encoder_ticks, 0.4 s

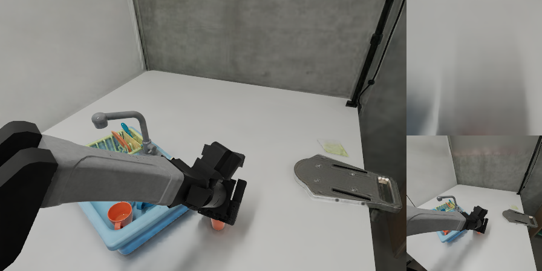R joints -26 155 115 -13 -16 -18, 555 -232 51, 65 -1 -76, -3 -100 -1, 65. Camera 192 -371 565, 74 35 -58, 40 -92 -4
1755,3809,3362,1898,1869,1841,65

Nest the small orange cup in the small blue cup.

1755,3809,3362,1898,1873,1843,61
